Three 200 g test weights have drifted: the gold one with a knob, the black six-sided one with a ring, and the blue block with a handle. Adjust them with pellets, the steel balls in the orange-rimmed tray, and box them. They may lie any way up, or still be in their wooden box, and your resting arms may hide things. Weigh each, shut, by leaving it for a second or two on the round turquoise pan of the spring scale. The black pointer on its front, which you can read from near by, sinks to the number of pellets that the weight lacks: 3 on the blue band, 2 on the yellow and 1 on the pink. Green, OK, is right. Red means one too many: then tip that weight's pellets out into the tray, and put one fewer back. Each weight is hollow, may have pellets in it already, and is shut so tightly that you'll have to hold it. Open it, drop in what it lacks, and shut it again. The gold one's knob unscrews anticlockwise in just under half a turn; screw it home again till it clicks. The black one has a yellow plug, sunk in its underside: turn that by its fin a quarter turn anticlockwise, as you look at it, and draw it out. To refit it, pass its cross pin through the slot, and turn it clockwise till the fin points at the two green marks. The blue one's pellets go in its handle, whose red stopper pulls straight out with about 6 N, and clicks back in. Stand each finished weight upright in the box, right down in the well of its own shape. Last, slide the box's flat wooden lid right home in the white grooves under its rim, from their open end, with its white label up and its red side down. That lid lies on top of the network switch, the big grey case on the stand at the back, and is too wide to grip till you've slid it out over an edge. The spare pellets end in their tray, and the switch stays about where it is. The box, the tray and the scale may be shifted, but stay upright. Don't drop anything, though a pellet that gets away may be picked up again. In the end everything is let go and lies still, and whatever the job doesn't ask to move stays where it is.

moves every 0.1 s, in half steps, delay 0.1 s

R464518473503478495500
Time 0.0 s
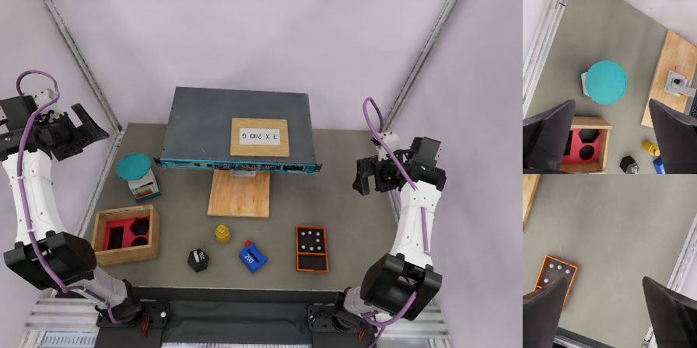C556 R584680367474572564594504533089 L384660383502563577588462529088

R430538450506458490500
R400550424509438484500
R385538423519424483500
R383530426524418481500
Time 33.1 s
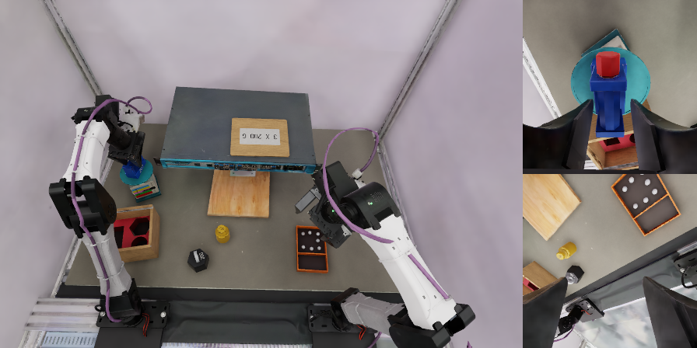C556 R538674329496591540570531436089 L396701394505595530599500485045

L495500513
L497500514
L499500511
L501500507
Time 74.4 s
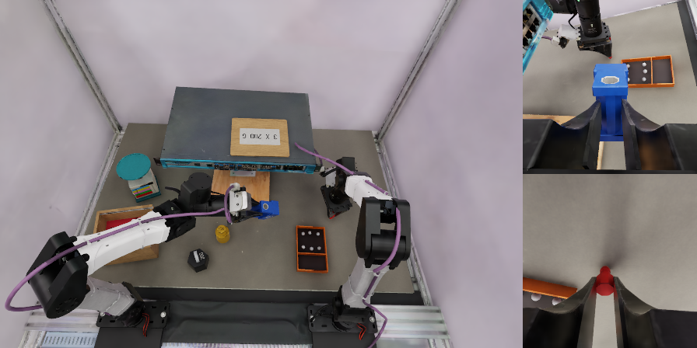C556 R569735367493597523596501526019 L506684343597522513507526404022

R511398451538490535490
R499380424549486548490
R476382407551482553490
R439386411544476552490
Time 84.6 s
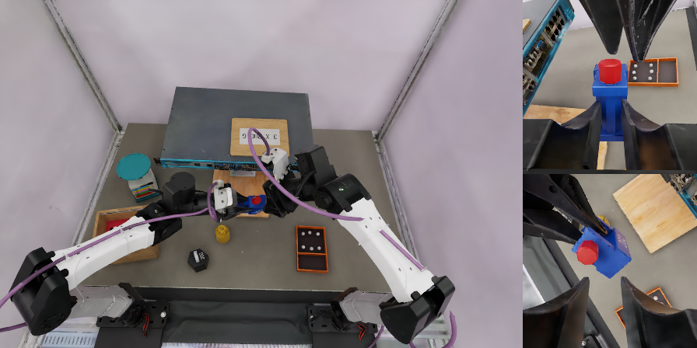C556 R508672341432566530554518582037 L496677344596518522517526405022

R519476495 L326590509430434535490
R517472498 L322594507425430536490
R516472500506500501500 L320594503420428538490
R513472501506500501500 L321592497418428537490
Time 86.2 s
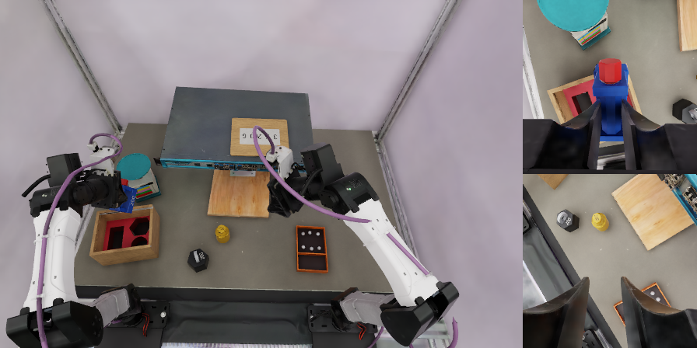C556 R511669341432566531554517582037 L401686353511577563599496489022

L409606417430452507490
L441582421443464503490
L459568422452470501490
L477558426458478497490
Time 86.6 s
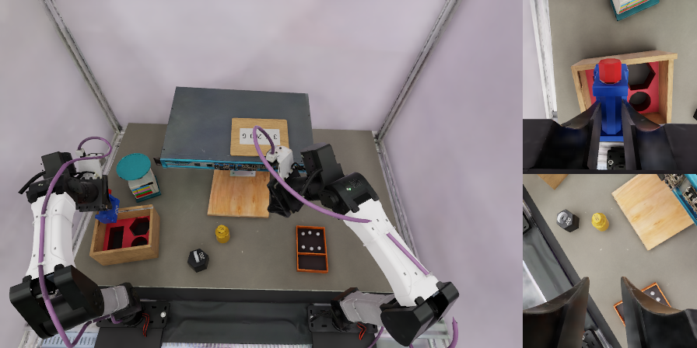C556 R511669341432566531554517582037 L387696351496587550600500507022

L487554429459482496490
L495552431462484495490
L497552432462486495490
L497552432463486493490
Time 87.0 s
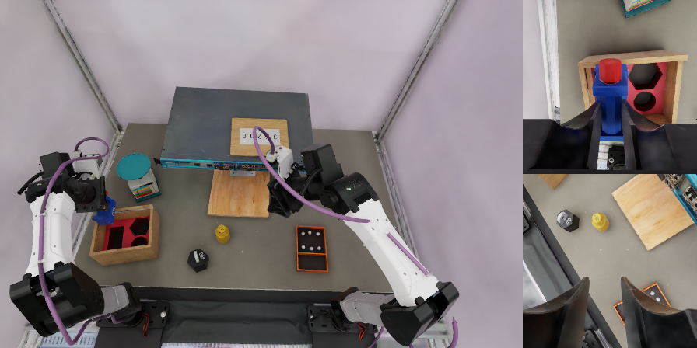C556 R511669341432566531554517582037 L385697350493587548599502511022

L499552431461488492490
L502548435464488491490
L508536440468492491490
L514522450476496494490
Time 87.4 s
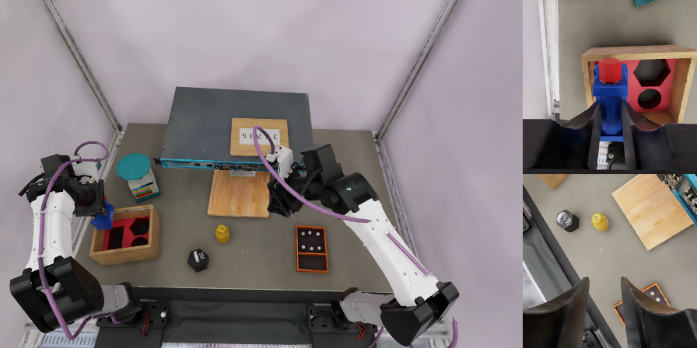C556 R511669341432566531554517583037 L383701347492591541599502515022

L515510460483498493490
L514506471488500493490
L513504477491500495490
L510500487495502497490
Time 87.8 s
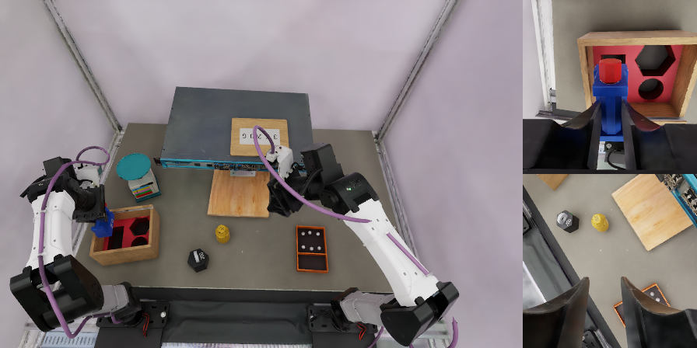C556 R511669341432566531554517582037 L384703343492594534599502517022

L506498494
L503498499
L501496503
L500496504
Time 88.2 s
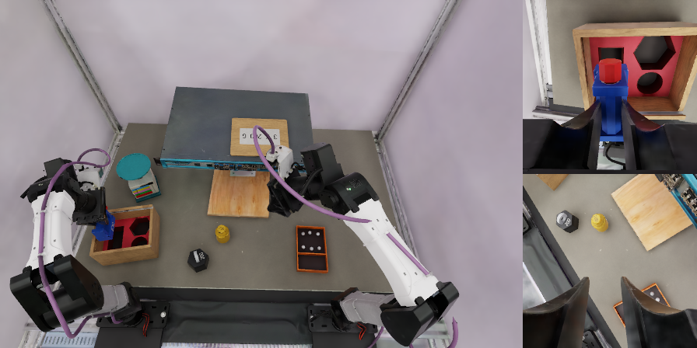C556 R511669341432566532554517582037 L385703341494595532599501517022

L500496504
L500496504
L500496504
L500496504
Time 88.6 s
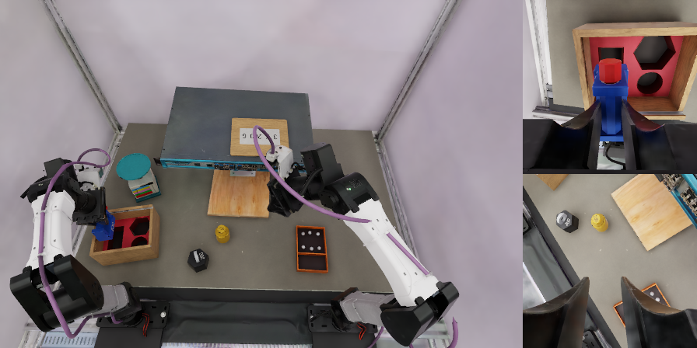C556 R511669341432566532554517582037 L385703341494595532599501517022

L500496504
L501496503
L500496504
L500498504
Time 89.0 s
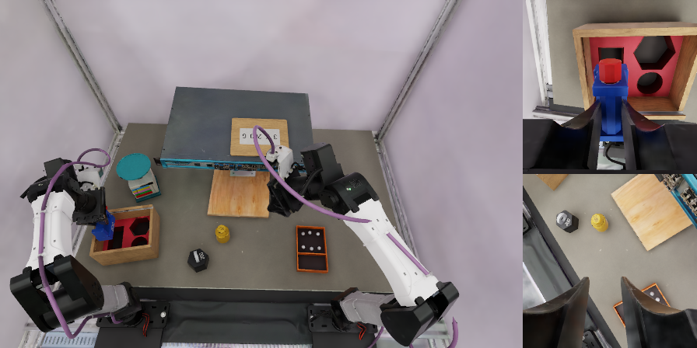C556 R511669341432566532554517582037 L385703341494595532599501517022

L498500503
hold
hold
hold
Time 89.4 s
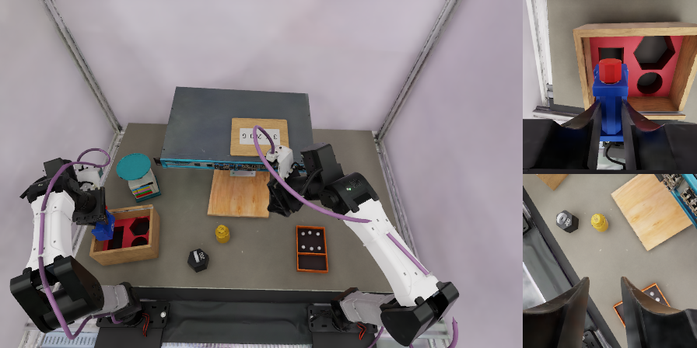C556 R511669341432566532554517582037 L385703341493594532599501517022

hold
hold
hold
hold
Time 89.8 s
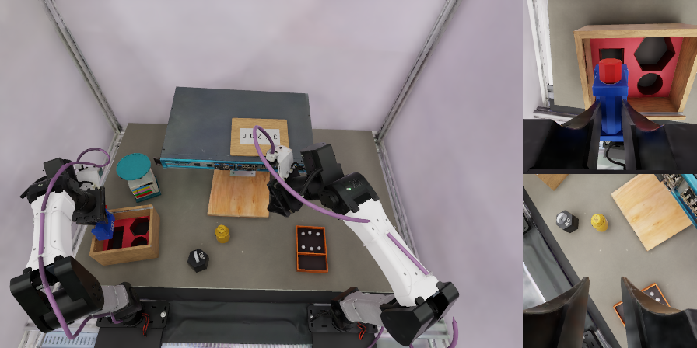C556 R511669341432566532554517582037 L385703341493594533599501517022

L500520500
L500540500503500499490
L500558500
L501560498
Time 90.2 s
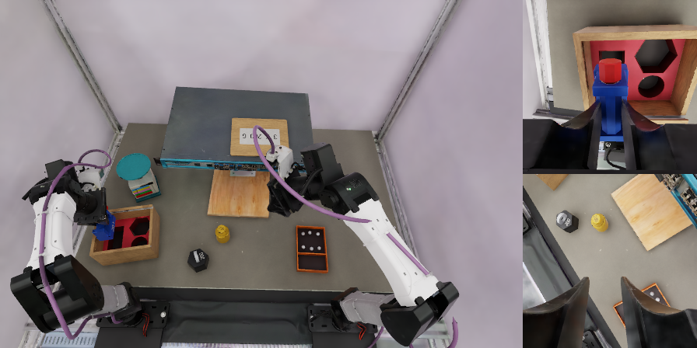C556 R511669341432566532554517582037 L385706341493594533599501516022

L497546505
L494526510508500502490
L494520510508500502490
L495518509
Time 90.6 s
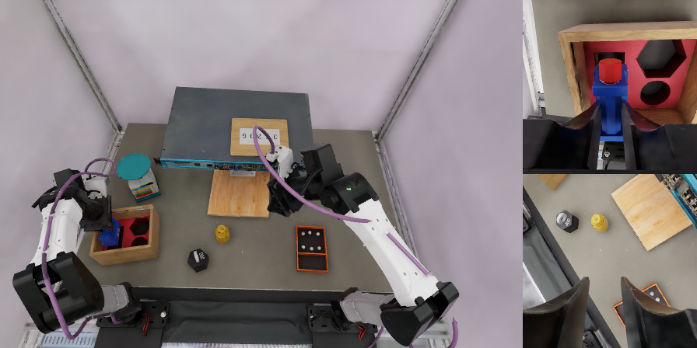C556 R511669341432566532554517582037 L385714341494594532599501516022

L498520503
L499520502
L499520502
L499520502
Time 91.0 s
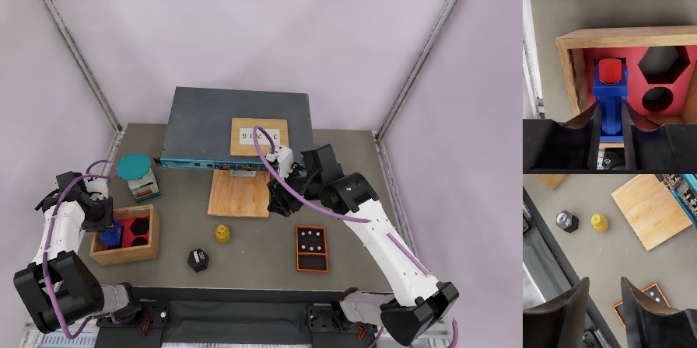C556 R511669341432566532554517582037 L385716341493594534599502515022

L499522502
L498518499
L498512499
L500508500
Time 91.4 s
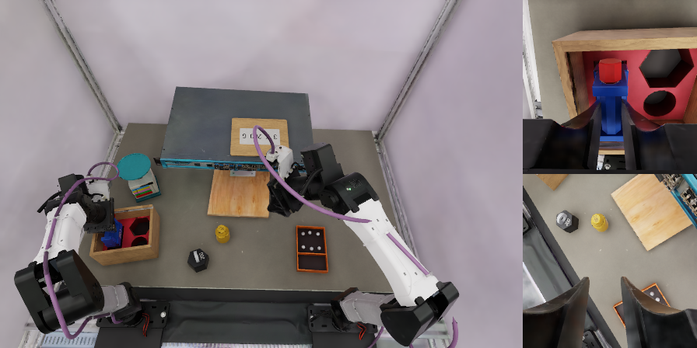C556 R511669341432566532554517582037 L385718342493593535599502515022

L501506498
L499506497
L500506496
L500506496
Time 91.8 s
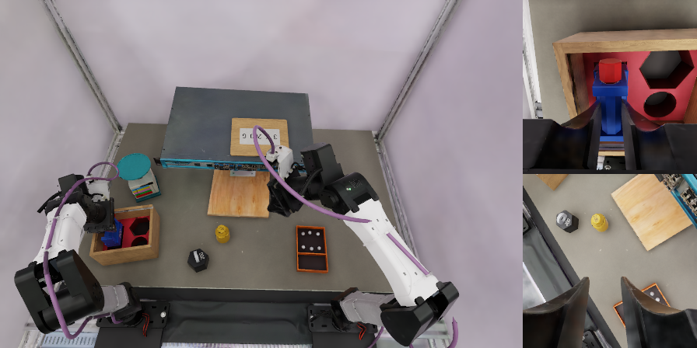C556 R511669341432566532554517582037 L385719342493593535599502515022

L502506497
L501504498
hold
hold
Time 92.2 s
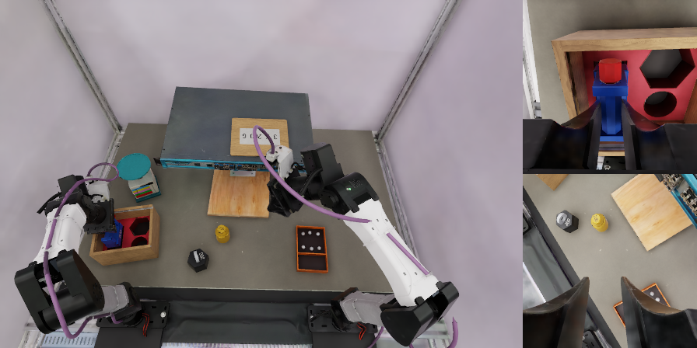C556 R511669341432566532554517582037 L385719341493593535599501516022

hold
hold
hold
L500506500497500498490
L499508502
